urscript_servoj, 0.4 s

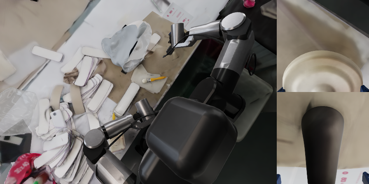R joints -29 -93 60 -99 128 -62 36, 262 -600 126, 2 -50 -86, 100 4 0, 76. L joints -80 16 -96 -111 -118 -75 -60, 167 -28 75, -1 0 -100, -54 84 1, 66. Camera 187 -4 1037, 9 -13 -99, -81 -58 0
servoj([-0.5100, -1.6316, 1.0551, -1.7313, 2.2344, -1.0764, 0.6360]) # right
rq_move(62) # right
servoj([-1.3937, 0.2749, -1.6676, -1.9298, -2.0524, -1.3112, -1.0519]) # left
rq_move(88) # left

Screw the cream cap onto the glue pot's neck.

servoj([-1.6437, 0.3737, -1.5004, -2.1268, -1.7839, -1.3733, -1.1297]) # left
rq_move(133) # left
